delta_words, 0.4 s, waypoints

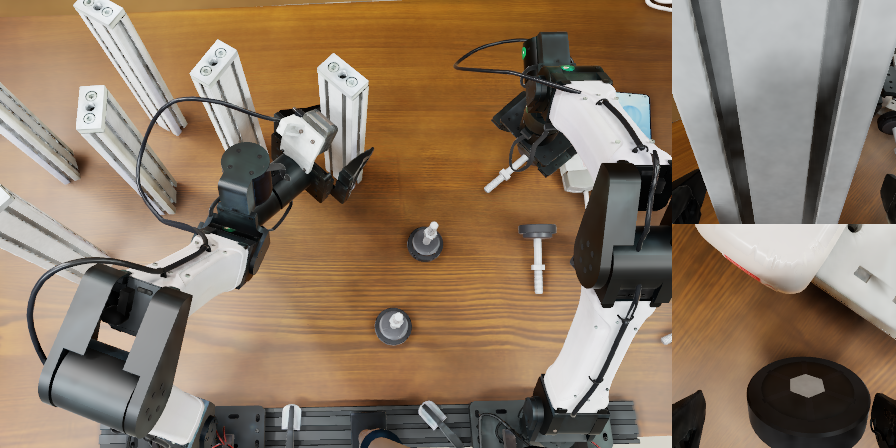R 311 866 419, 18 97 16, 61 2 -79, 79. L -3 731 376, 68 19 71, 72 0 -70, 94. Camera 911, -2 95 31, 100 2 0

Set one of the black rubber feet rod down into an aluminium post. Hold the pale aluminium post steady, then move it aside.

R right 5 down 24 near 9 tipnear 2 close 1 L right 7 down 2 away 17 tipnear 1 ccw 2
